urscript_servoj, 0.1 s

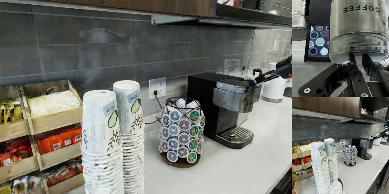R joints 5 -20 -34 -132 48 158 -72, 549 -297 340, 82 0 -58, 0 100 0, 19. Camera 179 529 528, 80 -52 -31, -55 -84 -1
servoj([0.0855, -0.3440, -0.5990, -2.2997, 0.8440, 2.7635, -1.2630])
rq_move(200)

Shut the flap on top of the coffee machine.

servoj([0.0891, -0.4985, -0.6069, -2.4055, 0.8733, 2.8047, -1.3428])
rq_move(198)
